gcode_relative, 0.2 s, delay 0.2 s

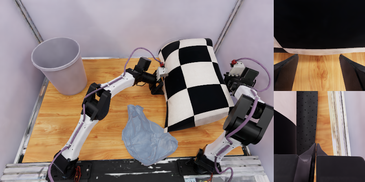R 404 -505 121, 81 -7 -58, -9 -100 0, 0. L 424 -173 78, -3 -90 -44, -100 3 2, 71. Camera -147 0 868, 57 -2 -82, -3 -100 1

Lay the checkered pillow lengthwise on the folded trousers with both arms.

T1 G91 G1 X2.1 Y-2.5 Z18.8 A0.1 B-1.4 C-0.7 S0.0
T2 G91 G1 X-1.3 Y9.7 Z0.4 A0.0 B0.3 C3.0 S70.6
